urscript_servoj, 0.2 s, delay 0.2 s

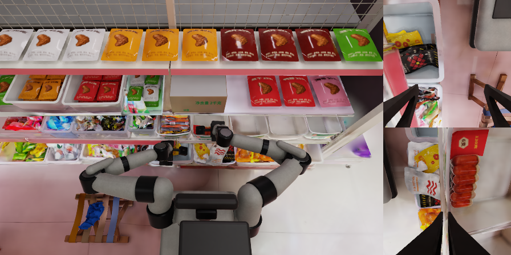R joints -63 48 -66 -135 -2 74 -56, 401 -67 567, 26 7 -96, 97 -1 26, 6. L joints -55 73 -75 -141 -7 57 -58, 309 186 474, 1 0 -100, -100 0 -1, 89. Camera -106 33 1592, 47 2 -88, 2 -100 -1
servoj([-1.1073, 0.8401, -1.1483, -2.3528, -0.0404, 1.2867, -0.9792]) # right
rq_move(237) # right
servoj([-0.9520, 1.2711, -1.3005, -2.4549, -0.1272, 0.9990, -1.0089]) # left
rq_move(3) # left

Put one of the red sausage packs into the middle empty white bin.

servoj([-1.0116, 0.7467, -1.1571, -2.2973, -0.0386, 1.2807, -0.7141]) # right
rq_move(255) # right
